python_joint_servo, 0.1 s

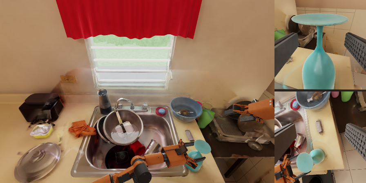R joints 142 -57 -72 -107 48 133 24, 477 -451 308, 54 20 -81, -18 -92 -35, 73. L joints -99 -110 156 -74 -24 18 24, 403 -308 144, 26 -95 -19, -96 -27 1, 71. Torso joints 60. Base. Camera 49 -1 761, 81 0 -59, 0 -100 0
right.servo_j([2.483, -0.999, -1.260, -1.873, 0.839, 2.316, 0.426])
right.gripper.move(0.073)
left.servo_j([-1.729, -1.912, 2.714, -1.300, -0.425, 0.321, 0.413])
left.gripper.move(0.071)
torso.move(0.060)
base.move(0.000, 0.000, 0.000)

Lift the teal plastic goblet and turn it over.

left.servo_j([-1.732, -1.915, 2.724, -1.278, -0.410, 0.286, 0.394])
left.gripper.move(0.072)
